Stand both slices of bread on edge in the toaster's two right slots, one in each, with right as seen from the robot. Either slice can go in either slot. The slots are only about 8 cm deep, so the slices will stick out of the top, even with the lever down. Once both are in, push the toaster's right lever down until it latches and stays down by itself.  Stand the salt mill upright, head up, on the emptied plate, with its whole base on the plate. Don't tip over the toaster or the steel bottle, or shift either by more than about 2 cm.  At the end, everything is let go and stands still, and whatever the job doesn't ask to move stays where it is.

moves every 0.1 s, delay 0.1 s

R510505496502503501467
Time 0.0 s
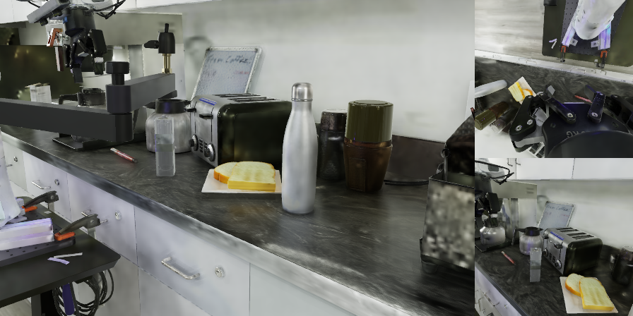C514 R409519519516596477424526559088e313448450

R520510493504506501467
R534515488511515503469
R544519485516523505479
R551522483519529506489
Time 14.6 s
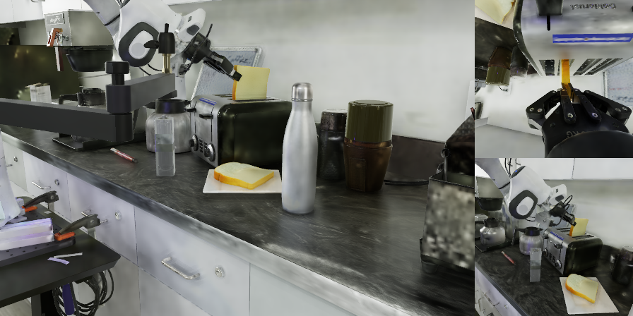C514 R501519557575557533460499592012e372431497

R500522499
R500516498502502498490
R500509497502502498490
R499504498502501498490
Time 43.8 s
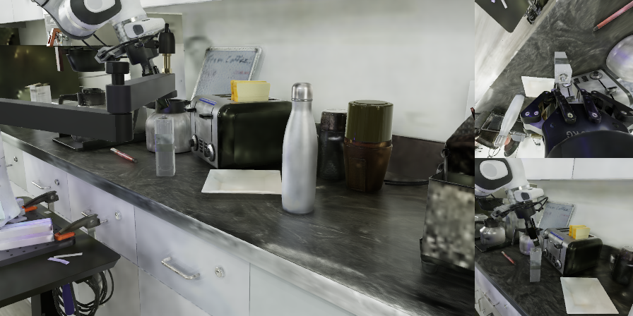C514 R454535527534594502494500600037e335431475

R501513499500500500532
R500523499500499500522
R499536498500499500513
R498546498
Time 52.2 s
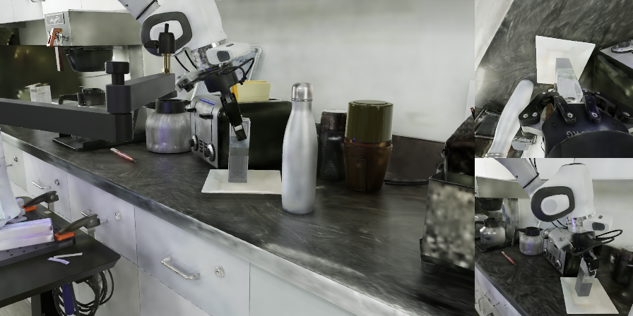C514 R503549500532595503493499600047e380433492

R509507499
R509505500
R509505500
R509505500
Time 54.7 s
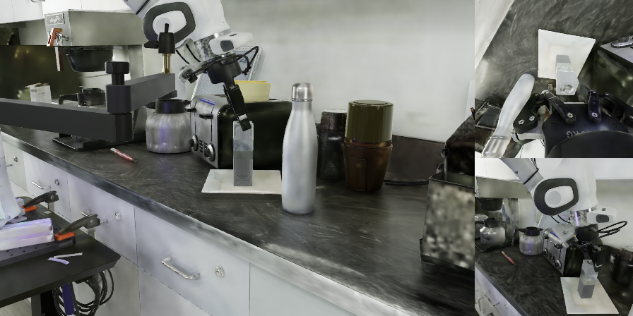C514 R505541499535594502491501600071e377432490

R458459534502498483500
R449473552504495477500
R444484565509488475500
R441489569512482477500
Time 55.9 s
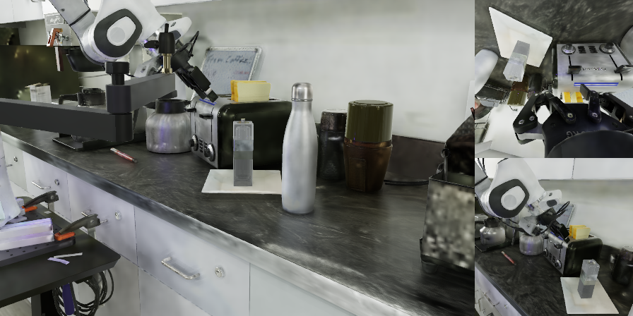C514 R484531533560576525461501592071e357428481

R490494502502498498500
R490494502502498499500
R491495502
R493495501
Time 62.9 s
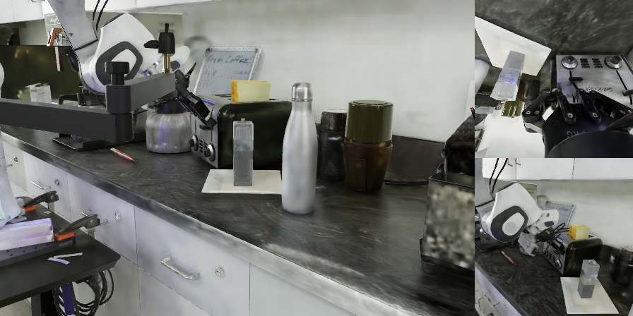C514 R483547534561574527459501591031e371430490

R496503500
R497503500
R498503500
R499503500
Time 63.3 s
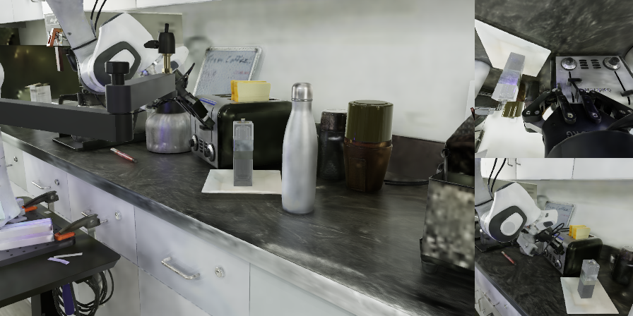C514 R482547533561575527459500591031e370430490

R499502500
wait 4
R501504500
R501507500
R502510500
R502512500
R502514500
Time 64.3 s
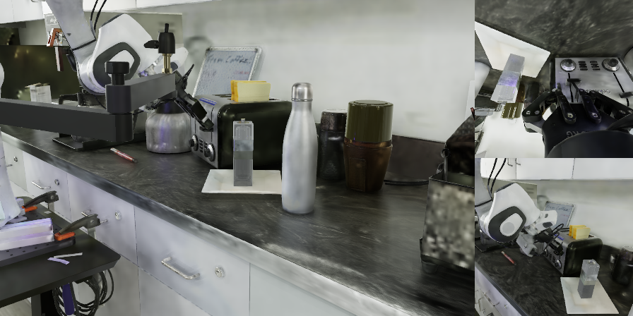C514 R481548534560575527459500591031e371430490

R503514500
R503515500
R503517500
R503518500
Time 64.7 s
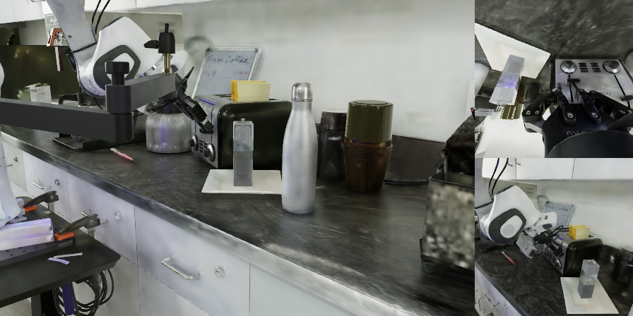C514 R481550534561575527458501591031e372431492

R503519500
R503520500
R503518500
R503518500
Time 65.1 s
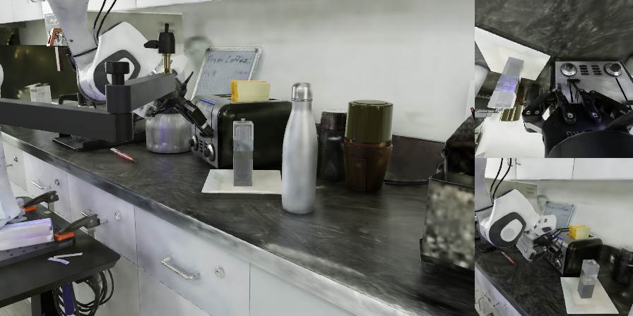C514 R481552533561575527459501591031e374431494

R504517500
R505516501501500501500
R506515501
R500500500500500500500
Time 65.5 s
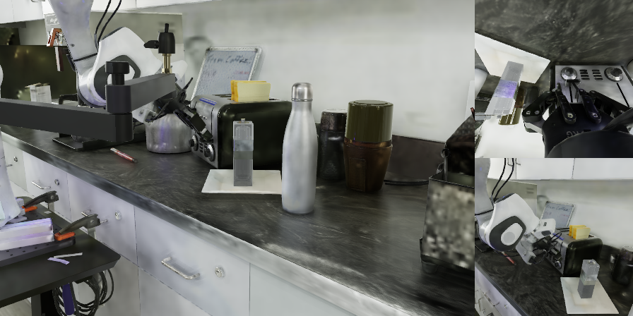C514 R480556533560575527458501591031e377432496

hold
hold
hold
hold
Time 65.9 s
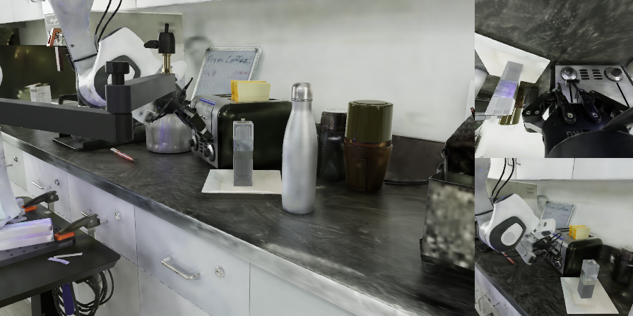C514 R480556533560575527458501591031e377433496

hold
R498492499500500501540
R495484498500500503540
R488466495498500505540
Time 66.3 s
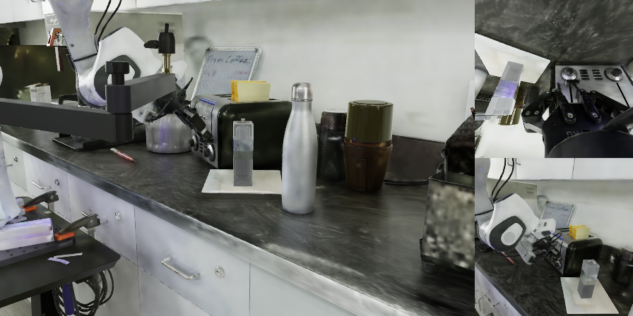C514 R480556533560576527458501591038e375432495

R481449492498500507540
R475437490498500507537
R472427488499500506528
R476434488500500503519
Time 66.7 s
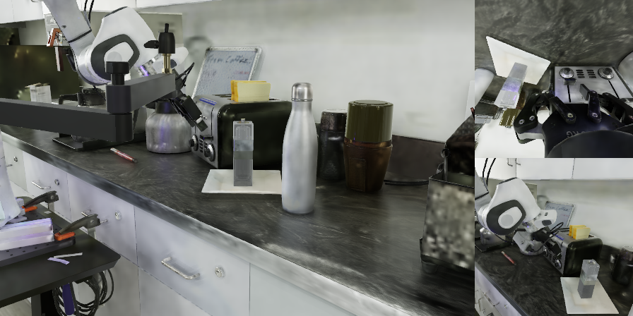C514 R475548531551583522459501591074e363429484

R481446489501500501510
R489464493
R497478496
R503486498502501498500
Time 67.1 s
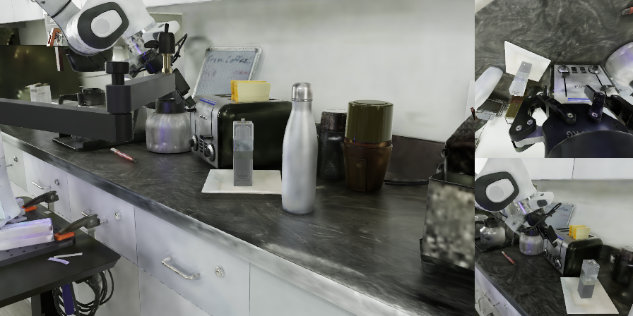C514 R468535529547585521458501591088e347429472

R506489498502501498500
R508488499502501497500
R509487499502501497500
R509488499502501497500
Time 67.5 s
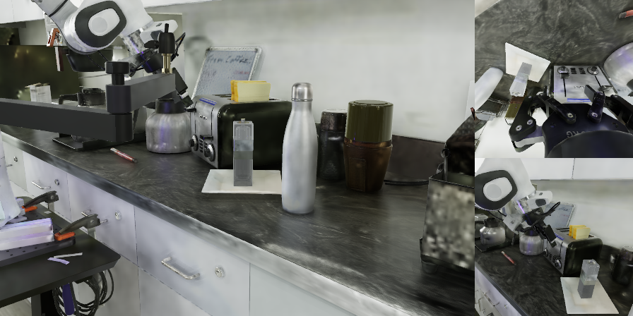C514 R467535528547586521458501591088e345430471

R508489500502501497500
R506493500
R505496501
R503499501
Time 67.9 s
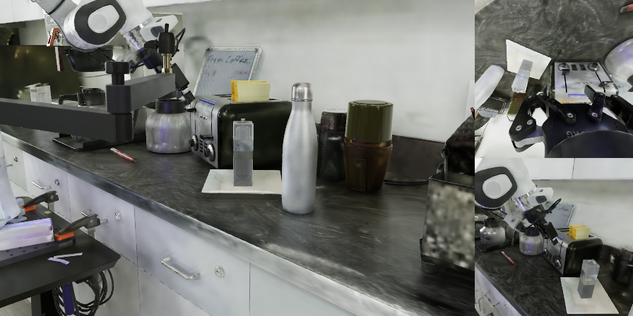C514 R469532528549584522459500591088e344430470

R502501501
R501502500
R501502500
R501502500
R501502500
R500502500
R500502500
hold
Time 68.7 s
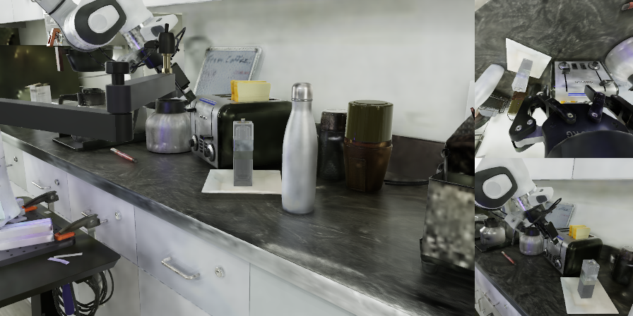C514 R469531528550584523459500591088e344430470

hold
hold
hold
hold
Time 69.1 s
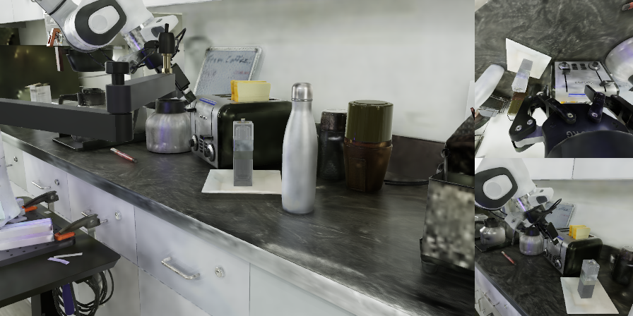C514 R469532528550584522459500591088e345430470

hold
hold
hold
hold
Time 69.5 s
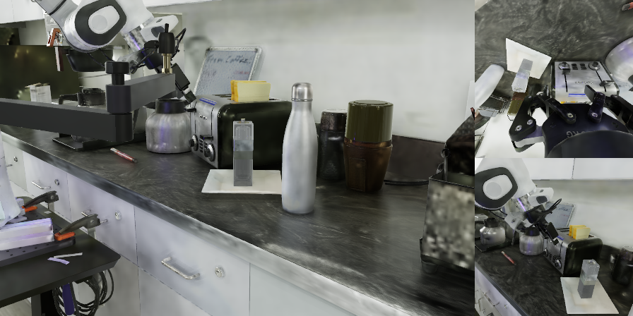C514 R469532528550584522459500591088e345430470

hold
hold
hold
hold
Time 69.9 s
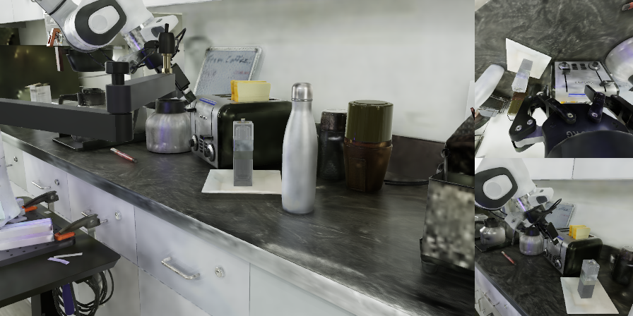C514 R469532528550584522459500591088e345430470

done
